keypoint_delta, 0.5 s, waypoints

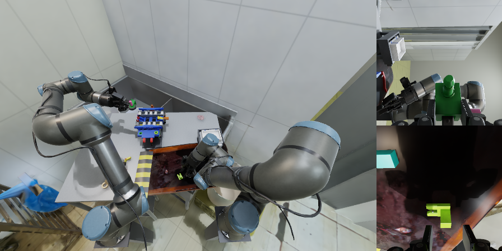R -11 890 351, -44 86 -24, 48 0 -88, 39. L -331 603 649, 98 0 -22, 0 -100 1, 32. Camera 951, 2 77 63, 100 -2 0

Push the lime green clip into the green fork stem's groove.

R487523493503501496499501504 L500500500500531500500469500
